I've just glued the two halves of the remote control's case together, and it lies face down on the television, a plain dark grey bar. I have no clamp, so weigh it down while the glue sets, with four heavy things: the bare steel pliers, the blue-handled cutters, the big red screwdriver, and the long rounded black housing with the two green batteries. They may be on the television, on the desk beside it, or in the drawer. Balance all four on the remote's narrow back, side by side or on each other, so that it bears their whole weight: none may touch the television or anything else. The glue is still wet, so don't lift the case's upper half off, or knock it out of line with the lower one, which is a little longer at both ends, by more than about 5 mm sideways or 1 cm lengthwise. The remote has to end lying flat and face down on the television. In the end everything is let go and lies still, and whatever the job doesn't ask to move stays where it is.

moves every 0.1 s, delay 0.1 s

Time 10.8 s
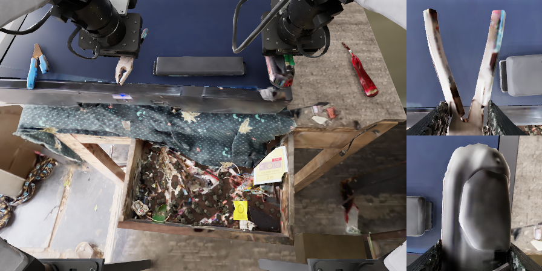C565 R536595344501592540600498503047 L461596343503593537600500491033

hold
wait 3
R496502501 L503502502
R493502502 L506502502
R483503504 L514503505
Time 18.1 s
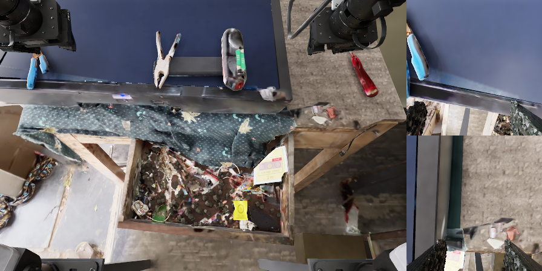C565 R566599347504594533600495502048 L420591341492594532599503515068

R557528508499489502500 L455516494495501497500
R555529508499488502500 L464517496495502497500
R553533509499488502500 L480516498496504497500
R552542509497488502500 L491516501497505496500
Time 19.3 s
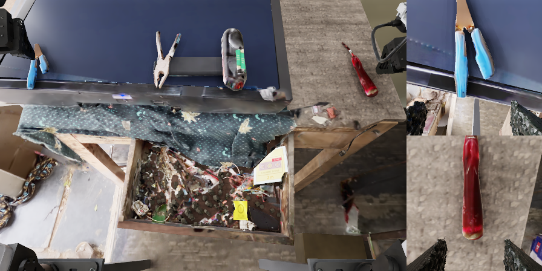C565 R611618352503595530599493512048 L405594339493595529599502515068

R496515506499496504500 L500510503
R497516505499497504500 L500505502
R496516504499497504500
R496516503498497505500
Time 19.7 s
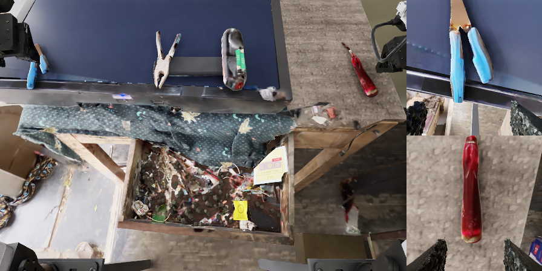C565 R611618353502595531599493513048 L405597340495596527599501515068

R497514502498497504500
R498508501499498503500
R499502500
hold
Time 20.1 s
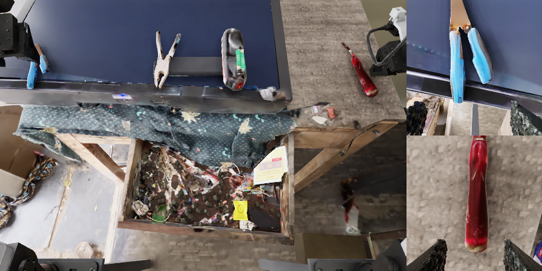C565 R610622353498596529599497516048 L405597340495596527599501515068

hold
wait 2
R501502501 L500503502
R501505501 L500507504
R501514505 L499517509
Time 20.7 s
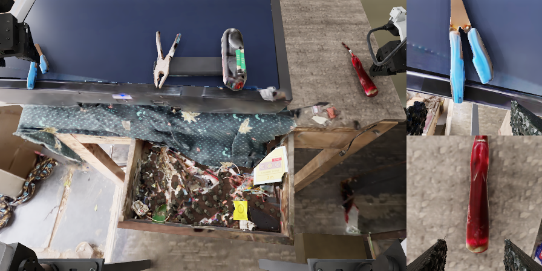C565 R610622353498596529599498516048 L405597340495596528599501515068

R502522508 L499527513500501500500
R501522506 L499524510
R500524507 L499524510
R499522508 L499519510
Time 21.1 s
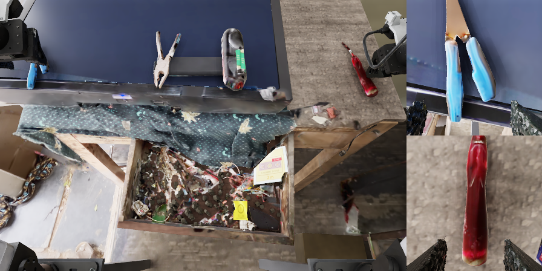C565 R611627355498596530599497516048 L404603343495596527599501515068

R498523509500499500500 L499519510
R498523508 L500519507
R498519507 L500517504
R498514507 L501513502
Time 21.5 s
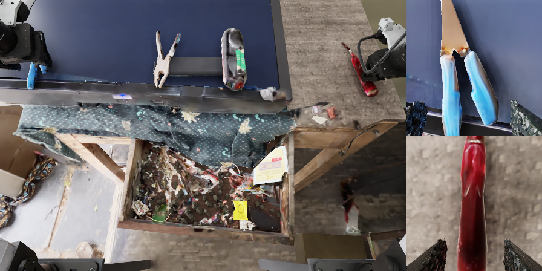C565 R612633357498596529599498516048 L404607346495596528599501514068

R497512507 L501511501
R496509506 L501509500
R496509506 L501510499
R496510505 L501510499
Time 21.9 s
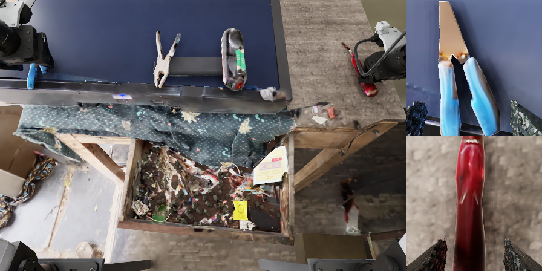C565 R612635358498596529599497516048 L404608347495596529599501514068

R495509505 L501510498
R495509504 L501509498
R495508503 L501508497
R494507502 L501507497
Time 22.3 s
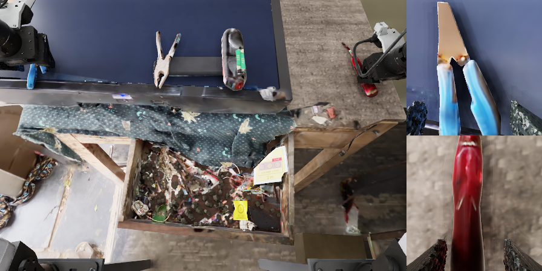C565 R612637359498595530599497516048 L404609347495596529599501514068

R494506502 L501507497
R494506502 L501506497
R494506501 L501504498
R494506501
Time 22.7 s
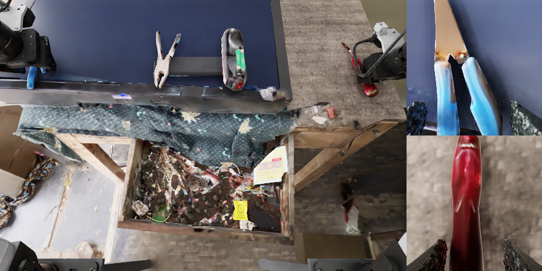C565 R612637359498595530599497516048 L404611347495596528599501514068

R494505501
R496504500
R499502499
R500501499
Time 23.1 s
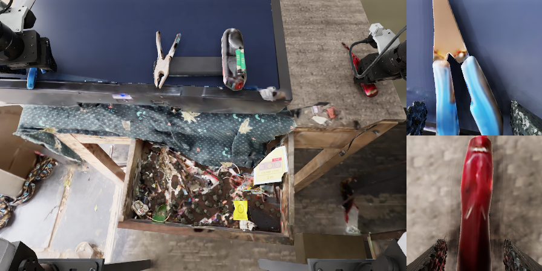C565 R611638360497595530598497518048 L404611347495596528599501514068

R501501498
R501502498
R501501498
R501501498
R501502498
R501502498
R500501498
R500501498
R501501498
R500501498
R500501498
R500501498
hold
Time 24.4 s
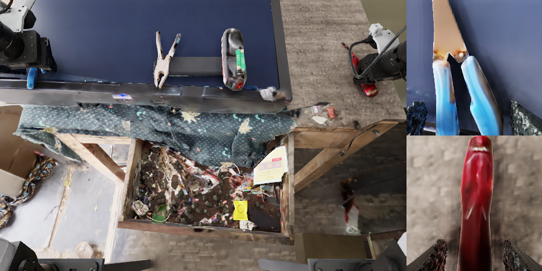C565 R611638360497595530599498517048 L404611346495596528599501514068

hold
hold
hold
R501499500500500499460 L500499500500500500460
R501499500500500499460 L500499500500500500460
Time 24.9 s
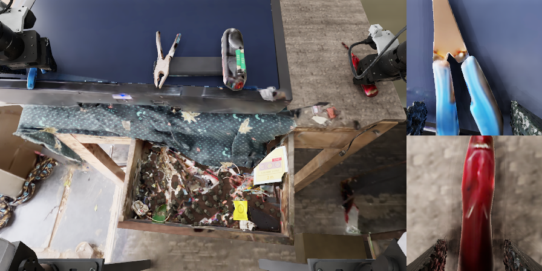C565 R611638360497596529599498517028 L404611346495596528599501514050

R501499500500500499472 L500499500500500500460
R501499500500500499477 L500499500500500500460
R501499500500500499477 L500499500500500500460
R501499500500500500477 L500499500500500500460
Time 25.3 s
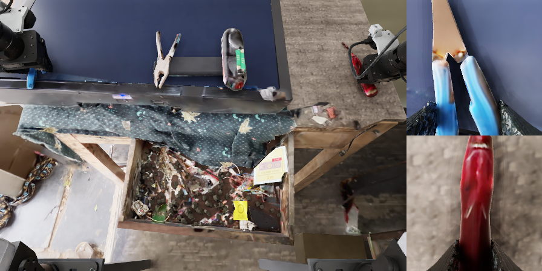C565 R611638360497596529599497517023 L404611346495596528599501514049

R500496500 L500496500
R500494500 L501493500
R499489500500496500490 L508486499
R499484499500491500490 L516479499500502500490
R496483497500480500490 L532474497501504500490
R493481497501470500490 L547469497502505500490
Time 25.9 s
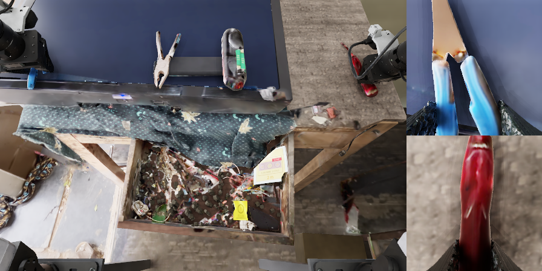C565 R610638359497596528597497522023 L408610346496596526599501511049

R490482497501461501490 L559468494502505500490
R489484496502455502490 L563463492503505500490
R488488496502452502490 L562459492504504501490
R486494493500450503490 L560459492505503501490
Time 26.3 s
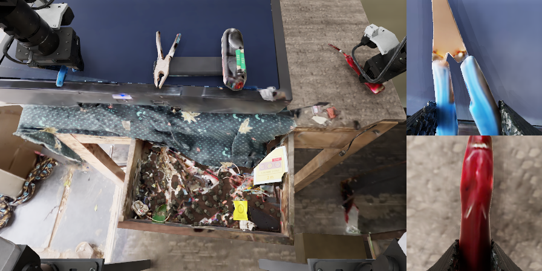C565 R609634359489596527583494555023 L430606345500597524600500499049

R483498489499449504490 L558461491504502501490
R483497488498449504490 L556465490504502501490
R483496486498451505490 L555469490503501501490
R484495486498454505490 L555475491501501501490
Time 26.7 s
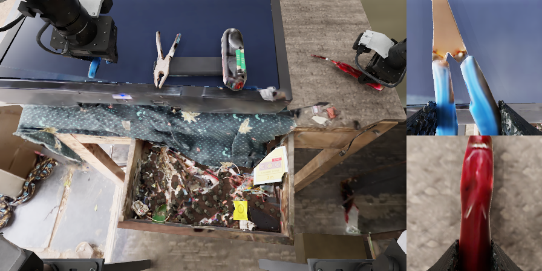C565 R607635358479596518549495587023 L452597343503596528599500490049

R485499485498464506490 L557481492500502502490
R486502485497472506490 L558487493498502502490
R487504487497482506490 L556491491498502503490
R489504491498489506490 L554491491498501503490
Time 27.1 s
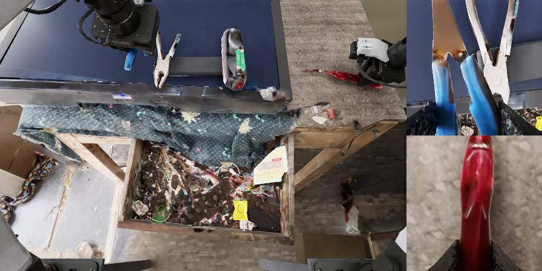C565 R605636355475596510522496597023 L474592342507595529598499481049

R490502494499494506490 L543494491498500503490
R491502494498496506490 L534496493498499504490
R491502494498497506490 L517500494498497504490
R491502494498497506490 L506502495498496505490
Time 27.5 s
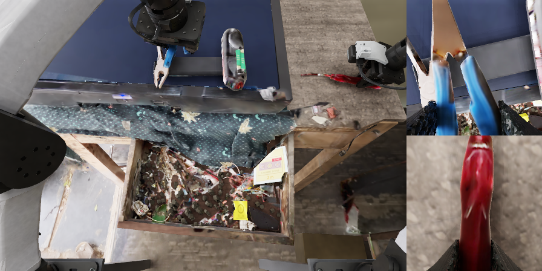C565 R605637355475596509519495598023 L491590341509595530597498476049

R491502494498498506490 L495503494498495505490
R491502494498498506490 L493500496499496504490
R491502494498498506490 L494500497500496503490
R491502494498498506490 L495499498500497503490
